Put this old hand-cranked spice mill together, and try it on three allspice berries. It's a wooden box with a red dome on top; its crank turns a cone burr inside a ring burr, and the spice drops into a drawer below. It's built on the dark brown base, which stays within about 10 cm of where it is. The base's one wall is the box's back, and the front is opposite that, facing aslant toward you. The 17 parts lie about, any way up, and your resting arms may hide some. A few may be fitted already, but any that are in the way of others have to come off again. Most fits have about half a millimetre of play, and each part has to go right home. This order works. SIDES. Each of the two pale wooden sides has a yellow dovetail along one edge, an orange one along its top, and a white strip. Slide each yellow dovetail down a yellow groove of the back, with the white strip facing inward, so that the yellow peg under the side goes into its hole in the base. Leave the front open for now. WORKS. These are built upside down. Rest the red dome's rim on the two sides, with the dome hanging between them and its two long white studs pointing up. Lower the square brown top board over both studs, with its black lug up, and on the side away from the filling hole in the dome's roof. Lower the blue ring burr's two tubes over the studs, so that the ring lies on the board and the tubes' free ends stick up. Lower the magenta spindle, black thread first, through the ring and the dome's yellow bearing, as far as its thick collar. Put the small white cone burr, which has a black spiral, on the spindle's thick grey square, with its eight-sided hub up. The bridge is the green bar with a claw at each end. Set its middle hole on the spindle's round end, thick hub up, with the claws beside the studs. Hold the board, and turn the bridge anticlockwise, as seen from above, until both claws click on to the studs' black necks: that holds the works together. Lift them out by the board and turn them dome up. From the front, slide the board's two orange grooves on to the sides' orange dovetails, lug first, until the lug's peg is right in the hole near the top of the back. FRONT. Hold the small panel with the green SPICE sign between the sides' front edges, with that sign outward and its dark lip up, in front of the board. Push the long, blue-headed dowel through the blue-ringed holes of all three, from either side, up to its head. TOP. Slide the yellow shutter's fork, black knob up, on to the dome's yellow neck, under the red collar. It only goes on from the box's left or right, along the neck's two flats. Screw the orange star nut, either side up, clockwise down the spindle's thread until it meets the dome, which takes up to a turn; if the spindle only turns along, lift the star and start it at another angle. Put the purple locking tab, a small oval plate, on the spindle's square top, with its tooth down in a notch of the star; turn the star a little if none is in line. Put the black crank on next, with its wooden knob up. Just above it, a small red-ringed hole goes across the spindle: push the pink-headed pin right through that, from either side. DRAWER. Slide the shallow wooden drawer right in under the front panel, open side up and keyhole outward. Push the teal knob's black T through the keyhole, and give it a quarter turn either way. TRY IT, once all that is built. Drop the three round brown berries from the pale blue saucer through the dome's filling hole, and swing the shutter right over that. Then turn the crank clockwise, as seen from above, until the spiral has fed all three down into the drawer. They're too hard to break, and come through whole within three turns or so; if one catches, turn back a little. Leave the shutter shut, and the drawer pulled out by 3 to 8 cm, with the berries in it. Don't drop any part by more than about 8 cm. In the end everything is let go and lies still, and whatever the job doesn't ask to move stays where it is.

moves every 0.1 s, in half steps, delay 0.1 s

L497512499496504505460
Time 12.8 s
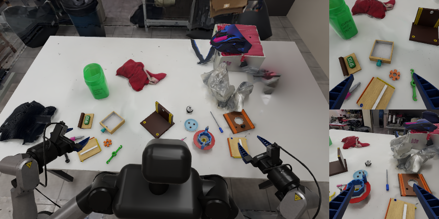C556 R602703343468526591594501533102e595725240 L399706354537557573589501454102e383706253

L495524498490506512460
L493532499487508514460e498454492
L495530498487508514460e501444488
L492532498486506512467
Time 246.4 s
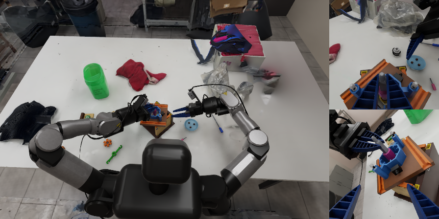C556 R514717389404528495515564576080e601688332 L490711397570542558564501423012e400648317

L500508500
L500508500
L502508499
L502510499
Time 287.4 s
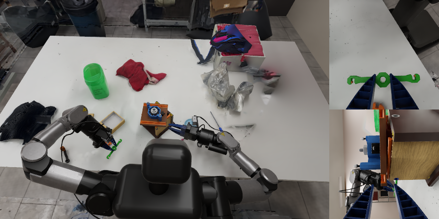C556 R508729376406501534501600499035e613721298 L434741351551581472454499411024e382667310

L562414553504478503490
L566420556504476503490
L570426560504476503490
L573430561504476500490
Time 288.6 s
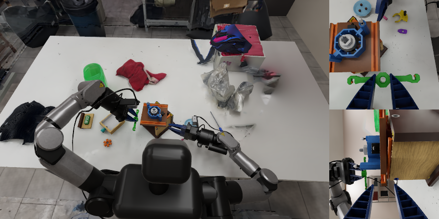C556 R508729376406501534501600499035e613721298 L466709377556583496492500400024e401649321

L523484517500494500490
L523484517502494499490
L521486518502492499490
L521488518499492498490
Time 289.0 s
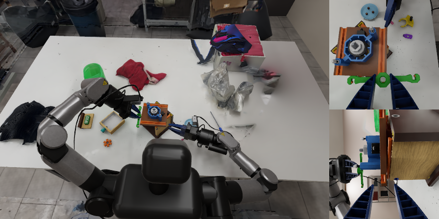C556 R508729376406501534501600499035e613721298 L470706381556583499498501400024e404648322

L524486519501492497490
L524490519502492499490
L523488517500492500490
L524488519500492500490
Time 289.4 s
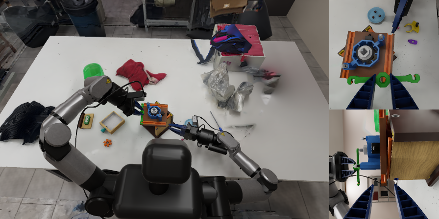C556 R508729376406501534501600499035e613721298 L474704384556583502504501400024e407646324

L524488519502492499490
L520490517501494497490
L520494517501492497490
L522498520501490497490
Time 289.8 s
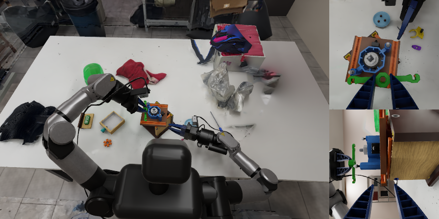C556 R508729376406501534501600499035e613721298 L478703387557582505508501400024e410645325

L523502517502490499490
L520502517500490500490
L517502511500492500490
L516500512499492498490
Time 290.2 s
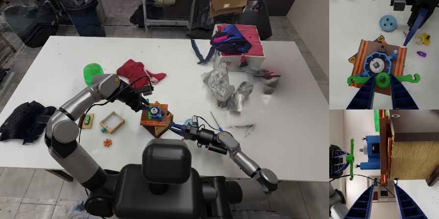C556 R508729376406501534501600499035e613721298 L482703391557582510515501401024e413644326

L513502511499494498490
L513502511502494499490
L513500511
L510504506500496500490
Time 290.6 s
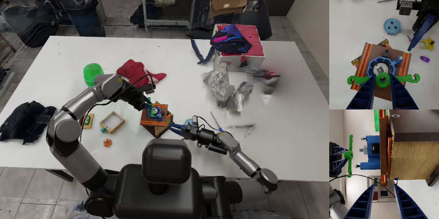C556 R508729376406501534501600499035e613721298 L485703393557581513520501402024e415644327

L507506505
L505508504499496498490
L504510503
L504510503
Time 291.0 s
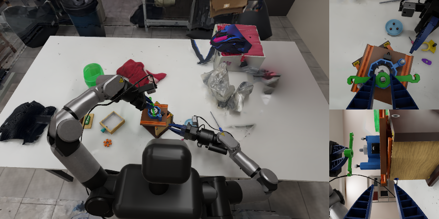C556 R508729376406501534501600499035e613721298 L487704395558581514523501403024e416644327

L504508503500498500490
L505508504
L504508503500496500490
L505508504
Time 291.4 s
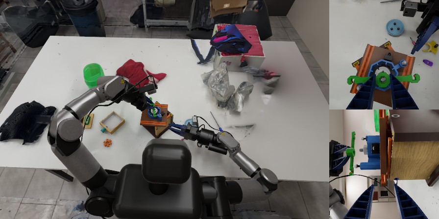C556 R508729376406501534501600499035e613721298 L488706395558580515524501403024e416644328

L504508503
L505508504500498500490
L505508504
L505508502500496500490
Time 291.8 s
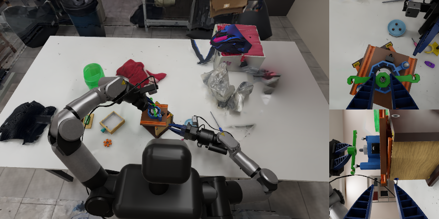C556 R508729376406501534501600499035e613721298 L488707396557580516525501403024e417644328

L503506501
hold
hold
hold
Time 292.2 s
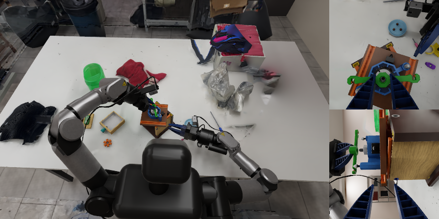C556 R508729376406501534501600499035e613721298 L489708396557580517527501404024e417644328

hold
L500500500501502497490
L500500500502502495490
hold
L502500499
hold
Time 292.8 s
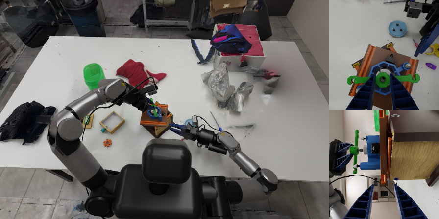C556 R508729376406501534501600499035e613721298 L488708396559579517527501404024e416644328

hold
L500502500
L500506500
L500510500
L500508500
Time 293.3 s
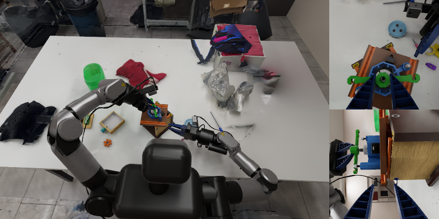C556 R508729376406501534501600499035e613721298 L489709396559579517526501404024e415645328

L498508501
L498510501
L498510501
L498508501
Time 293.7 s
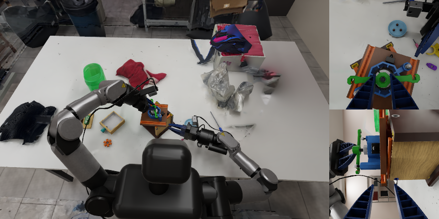C556 R508729376406501534501600499035e613721298 L489710396559579517526501404024e415645328

L498508501
L500510500
L498512501
L497510499
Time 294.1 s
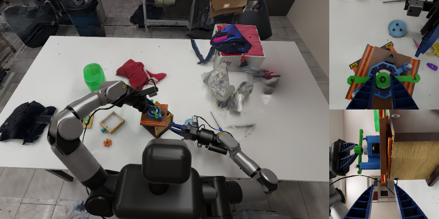C556 R508729376406501534501600499035e613721298 L489712396560579517526501404024e415645329

L497506499
L496502502
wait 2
R493500504
R488500507
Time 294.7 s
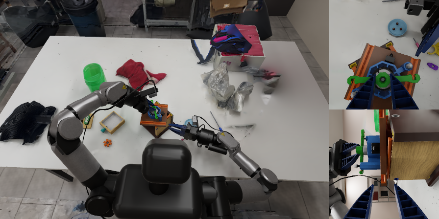C556 R508729376406501534501600499035e613721298 L489713396559579517526501403024e415645329

R485500506
R487500505
R487502505
R488502504
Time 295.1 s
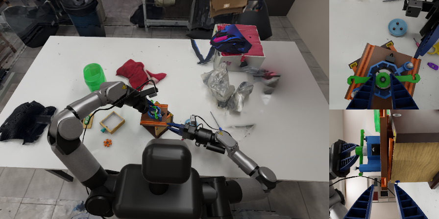C556 R506729377406501534501600499035e612721300 L489713396559579517526501404024e415646329

R488502504
R491500505
R493500504
R493502504
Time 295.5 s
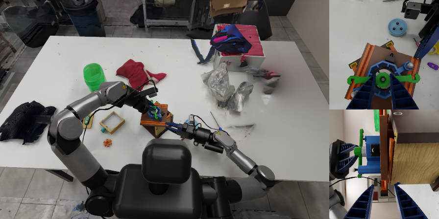C556 R504729378406501534501600499035e611722302 L489713396559579517526501404024e415646329

R492502502
R490500503
R490500503
R490500503
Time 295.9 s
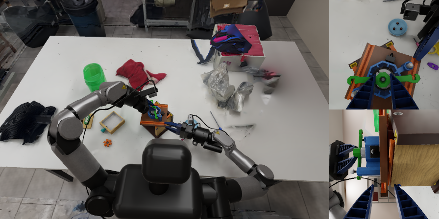C556 R502729379406501534501600499035e611722303 L489713396559579517526501404024e415646329

R490502503
R490502503
R491502505
R495500503
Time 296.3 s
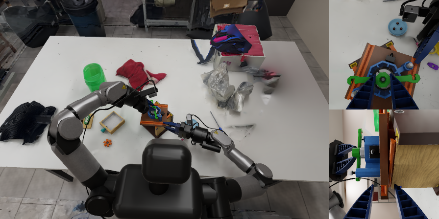C556 R500729379406501534501600499035e610722304 L489713396559579517526501404024e415646329

hold
hold
R500502500501500502464
R500502500501500502464
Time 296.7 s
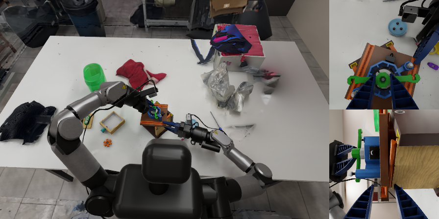C556 R500729379406501534500600499028e610723305 L489713396559579517526501404024e415646329

R500502500500502500479
R501500502500502500488
R500500500500500500488
R500500500500500500488
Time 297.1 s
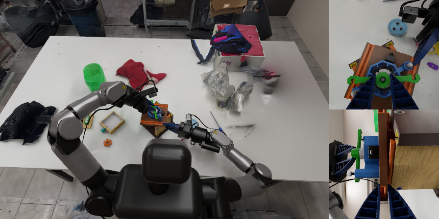C556 R500730379406500535500600500012e610723305 L489713396559579517526501404024e415645329

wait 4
L500500500500490500490
L500500500500482500490
L501498497500482500490
L502498499500480500490
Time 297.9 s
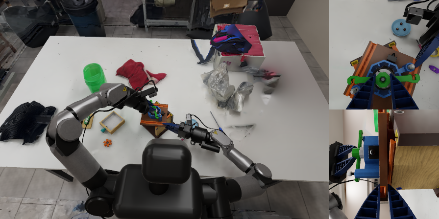C556 R500730379406500535500600500012e610723305 L488713397558579522534500406024e415644327

L502500499500480500490
L501500497500482500490
L501500497500480500490
L501500497501480502490
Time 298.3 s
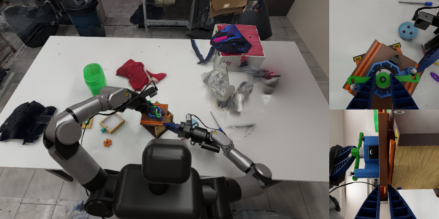C556 R500730380406500535500600499012e610723305 L488713397554578530548500412024e417640323

L501500497501482502490
L499500498500480500490
L500500500500480500490
L500500500500480500490
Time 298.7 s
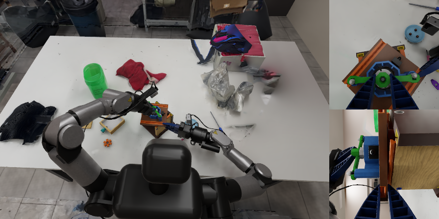C556 R500730380406500535500600499012e610723305 L489713397550579536559500419024e420637319

L500500500500488500490
hold
hold
hold
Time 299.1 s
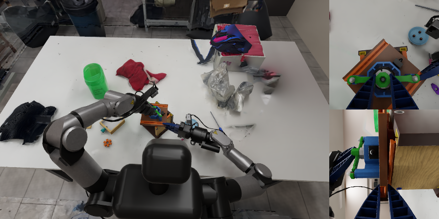C556 R500729379406500535500600499012e610723305 L489713397546579540565500424024e424634316

L500500500500498500514
L500500500500498500510
L500500500500500500508
hold
hold
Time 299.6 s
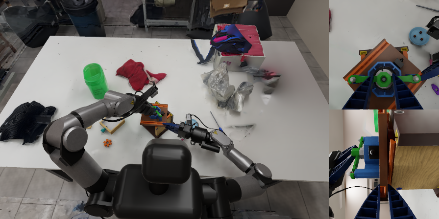C556 R500730379406500535500600499012e610723305 L488713397546579541566500425032e424634316

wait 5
R500500500500500500516
R500500500500500500516
R500500500500500500513
hold
hold
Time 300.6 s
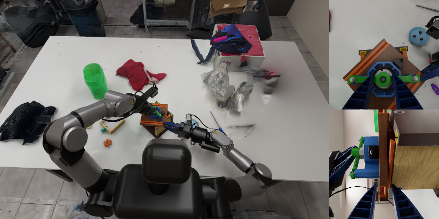C556 R500730379406500535500600499026e610723304 L488713397546579541566500425032e424634316

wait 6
R507500496 L493492495
R512498493 L486484491
R516500492 L482478491501498497500
R517500489502500499500 L480478492
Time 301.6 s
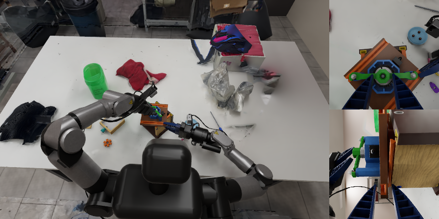C556 R501729379406500535500600499026e610723303 L487710395547579541566500425032e422634314

R513500491 L483482493
R513498491502500499500 L478488498499496494500
R515498490504500498500 L473490501497494490500
R517500489 L469490501497494490500
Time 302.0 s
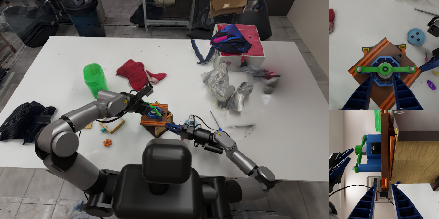C556 R504729377406500535501600501026e612722301 L483707394549577541567497426032e418634311

R516500487501500497500 L470488500500494491500
R512500489 L479494500499494494500
R511498487505498497500 L479498502497494490500
R513498482507498496500 L473500505497492486500e458522497
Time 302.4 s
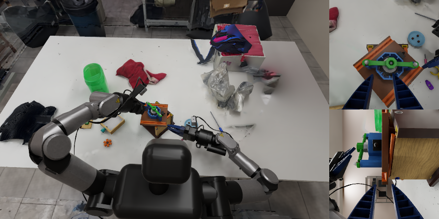C556 R507729375406501535502600502026e613720298 L479705394552574542570492429032e412636309

R514496479504500495500 L469502505496490484500
R514496479504500495500 L472502506496490484500
R514498479506500494500 L472504506495488482500
R512498476508500494500 L471506504495488482500
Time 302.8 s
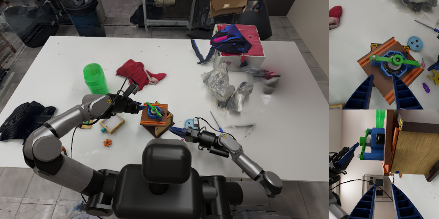C556 R510728371406503534506600507026e615718294 L473705395557569543572482433032e404641308

R511498474510498493500 L470506503494488480500
R507500483506498494500 L480502501495492487500
R506500481506500494500 L480506501494492485500
R505498475510500493500 L478508501491490480500
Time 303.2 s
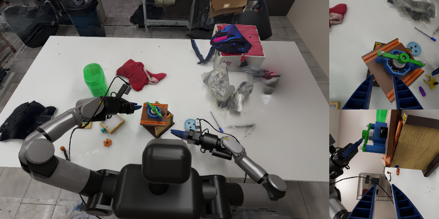C556 R511727367406505534509599512026e617715290 L468706396562564545574471439032e396646307

R505500475510498490500 L475512500491488480500
R504502478510498490500 L477512499492488477500
R502502478513498491500 L477514499491488475500
R502502483510498493500 L481512499491490480500
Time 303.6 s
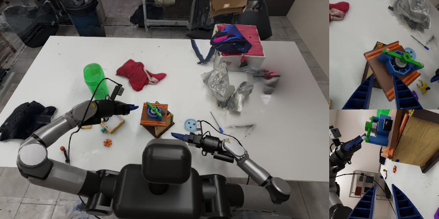C556 R512727362406508533515597520026e618711286 L463708396568557547573456447032e389654305

R501504484510498490500 L485512497491492480500
R499504480514498488500 L482516496489490474500
R499502485510498493500 L485516497490492481500
R498506488510498493500 L488514495489492479500
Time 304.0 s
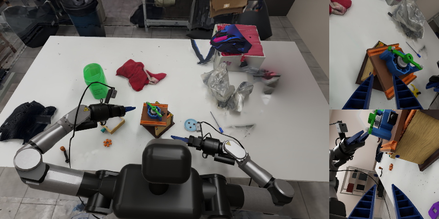C556 R512728359406511533521594527026e619709284 L460710395573549548568443454032e383662303

R495508487515496490500 L486516491488490473500
R496506488510498493500 L489518492490494481500
R495506491510498493500 L488516495490494481500
R493508490514496488500 L487518493488492473500
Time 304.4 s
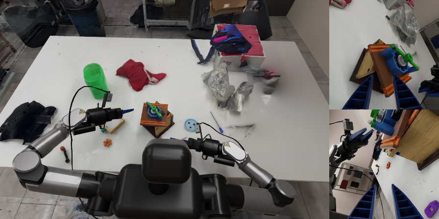C556 R511729356406514532526590535026e619707283 L458714393578540548560429462032e380667301

R494506492510498493500 L486520496488492482500
R492506493510498493500 L491518496488494482500
R490512494512496489500 L494518492486496473500
R486512496516494487500 L494530489481494469500
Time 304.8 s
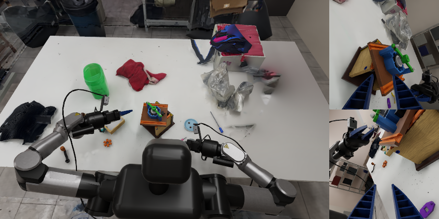C556 R510730355407518532531585543026e620706284 L456716392582531548548417471032e379669301

R485512501517494489500 L498530488481494469500
R491508500510496493500 L498522492488496482500
R490508503508496494500 L502520492489498483500
R488510507511496492500 L509518491487498480500
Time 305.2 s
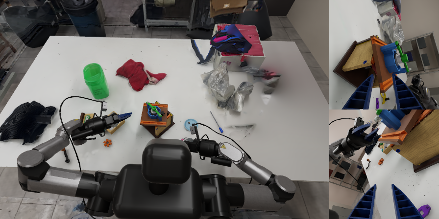C556 R508732355407521530535578551026e620705287 L456720390585520548533408480032e377675302

R488508507510496493500 L508524489485498481500
R489508508508496494500 L509518491490500485500
R490510512507498496500 L511516492493500486500
R490508512507498496500 L510514493493500486500
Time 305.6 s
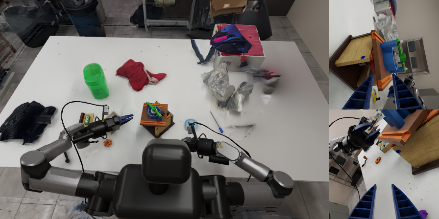C556 R505734356407524529537574557026e620705291 L458723388587514547522403487032e376679304

R490508510506498494500 L510514493492500489500
R491506509504498495500 L508514494493498490500
R495504507504498498500e496508509 L506510494494498492500
R495504507504498498500 L508510494494500494500
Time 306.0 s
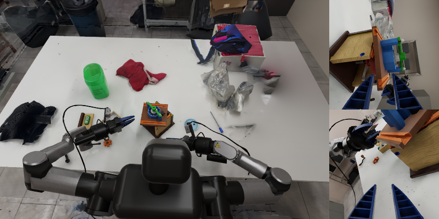C556 R504735358408525529538570560026e619705294 L460725387588508547513401491032e376684305

R494504506 L507508496495502496500
R494504506504500498500 L508510494494502494500
R497504506 L507508496497500495500
R496502505504498498500 L505508497497500495500
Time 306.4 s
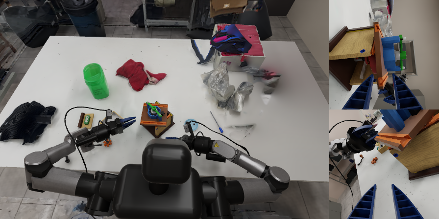C556 R503736360408526529539568562026e618706296 L462726386589505546509401494032e375687305

R496504505 L505508497
R496504505503498496500 L506508494495500496500
R496504505 L506508494495500496500
R496504505 L507508496495500496500
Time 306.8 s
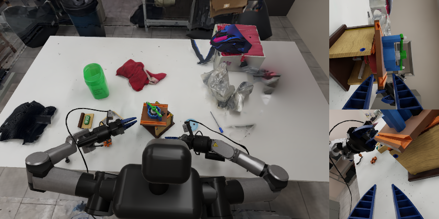C556 R502737361408527529539566564026e618706298 L463727386589503546505400496032e375689305

R497504506504500498500 L507508496495500496500
R496504505 L507510496495500496500
R496504505504498498500 L506510494495500496500
R496504505 L506508494495500496500
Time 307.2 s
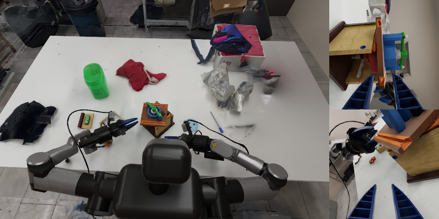C556 R501738362408527529540565565026e618706299 L465728385589501546502400498032e375691306

R497502504 L504506498
L502504499
L499504498
L499504498
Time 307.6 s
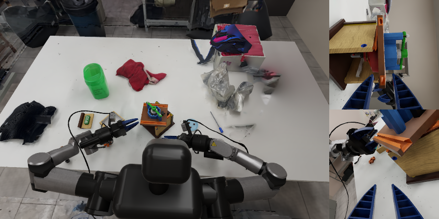C556 R501738362408527529540564566026e617707300 L465728385589500545500400499032e375692306

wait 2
L506502503
L513502507
L514500506
L514500506
L514500504
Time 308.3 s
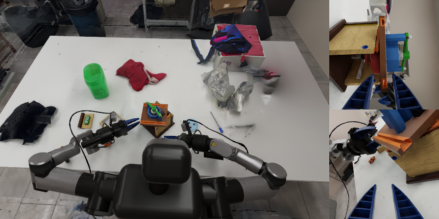C556 R501738362408527529540564566026e617707300 L467729386589500546500400500032e375694307

L512500505
L511500503
L509500504
L506500503
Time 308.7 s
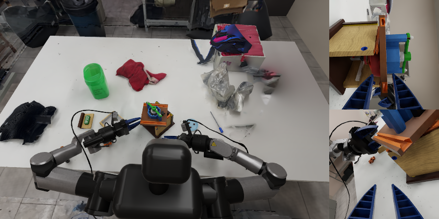C556 R501738362408527529540564566026e617707300 L469729387589500546500400500032e375696308

L506498503
L508500502
L509500504
L509498504
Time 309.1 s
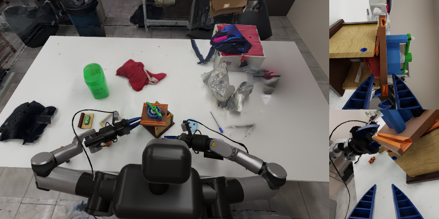C556 R501738362408527529540564566026e617707300 L470729387589500546500400500032e376697308

L509498504
L509500504
L509500504
L509500504
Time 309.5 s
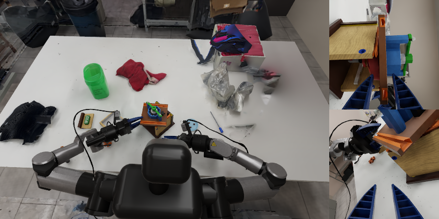C556 R501738362408527529540564566026e617707300 L472729388589500546500400500032e376698309

L508500502
hold
hold
L500500500502500499467
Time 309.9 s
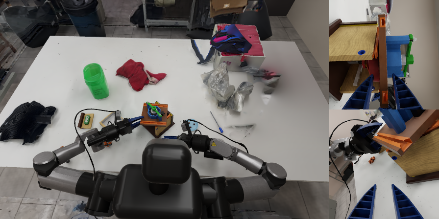C556 R501738362408527529540564566026e617707300 L473729389589500546500400500032e376699310

L500500500502500499467
L500498500500500500481
L498500501500500500489
L498502501501500502489
